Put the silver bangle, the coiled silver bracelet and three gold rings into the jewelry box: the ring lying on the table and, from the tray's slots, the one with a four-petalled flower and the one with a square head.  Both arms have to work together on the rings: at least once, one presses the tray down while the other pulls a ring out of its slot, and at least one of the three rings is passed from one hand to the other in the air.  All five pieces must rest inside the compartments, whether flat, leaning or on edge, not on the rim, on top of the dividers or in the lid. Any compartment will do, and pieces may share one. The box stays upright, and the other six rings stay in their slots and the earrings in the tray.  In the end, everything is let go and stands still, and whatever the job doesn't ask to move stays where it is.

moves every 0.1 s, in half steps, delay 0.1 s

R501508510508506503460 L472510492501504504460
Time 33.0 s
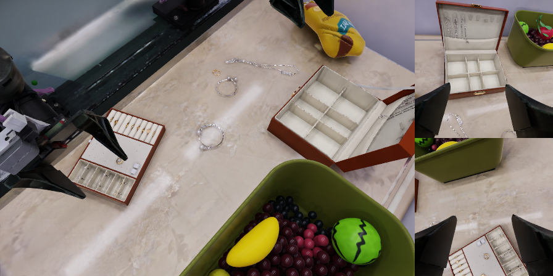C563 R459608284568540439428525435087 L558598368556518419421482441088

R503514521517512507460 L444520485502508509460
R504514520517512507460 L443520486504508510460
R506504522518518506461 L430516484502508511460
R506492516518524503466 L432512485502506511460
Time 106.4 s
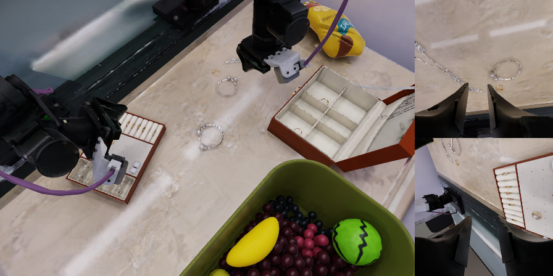C563 R457627324564564543454576454039 L528641371509599488418501443030

L434506533511500506500
L441506533511498506500
L438510538512498508500
L439508537512498508500
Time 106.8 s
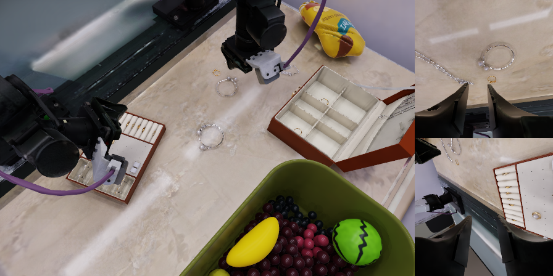C563 R457627324564564543454576454039 L519643374506600492416501445030

L448506532509498508500
L464502526507496505500
L473506524508498506500
L479510521508498506500
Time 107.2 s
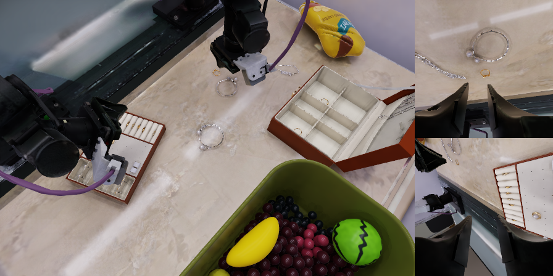C563 R457627324564564543454576454039 L513644377504600495416501446030

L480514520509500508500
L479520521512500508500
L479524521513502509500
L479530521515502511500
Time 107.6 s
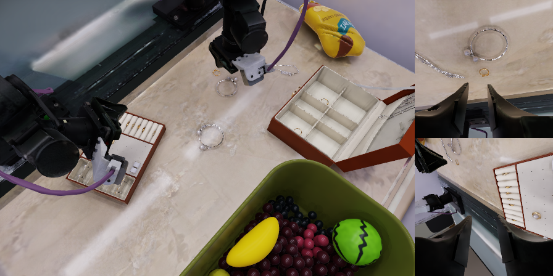C563 R457627324564564543454576454039 L512645377504600496415501447030

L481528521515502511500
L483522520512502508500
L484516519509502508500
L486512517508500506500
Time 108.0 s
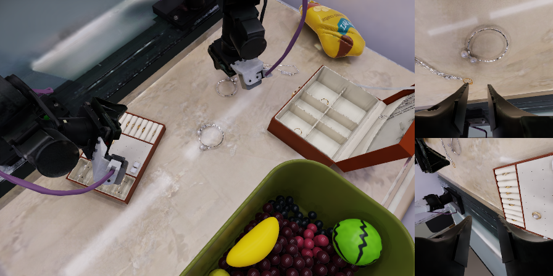C563 R457627324564564543454576454039 L511647377501600499415501447030

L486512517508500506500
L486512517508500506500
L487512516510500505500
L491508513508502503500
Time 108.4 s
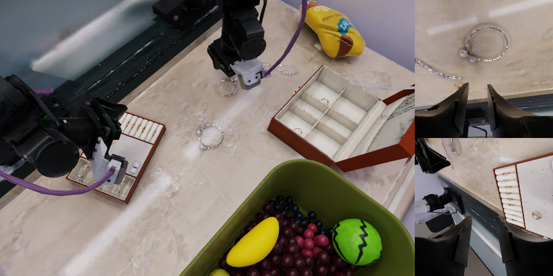C563 R457627324564564543454576454039 L510647378500600500415500447030

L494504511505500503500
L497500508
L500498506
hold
